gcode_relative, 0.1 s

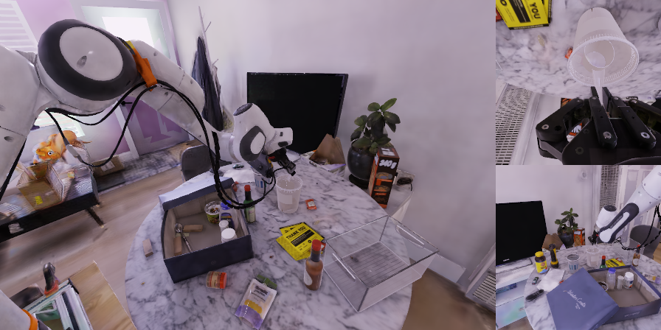R 795 -73 190, 50 -24 -83, 41 91 -2, 13. Camera 171 -397 617, 65 58 -48, 63 -77 -8

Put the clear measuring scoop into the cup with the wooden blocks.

G91 G1 X0.0 Y0.1 Z-7.1 A-0.1 B-0.2 C0.0 S0.0
